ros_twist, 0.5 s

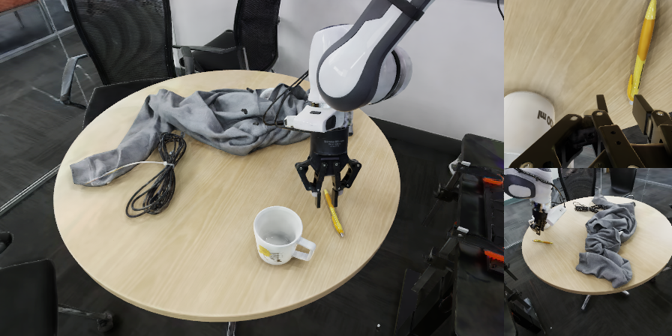R 462 120 61, -21 36 -91, -86 -50 0, 32. Camera 410 588 604, 31 -63 -71, -90 -44 0

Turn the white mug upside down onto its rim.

twist: {linear: {x: -0.018, y: 0.047, z: 0.039}, angular: {x: -0.60, y: -0.35, z: 0.00}}
gripper: {position: 0.035}
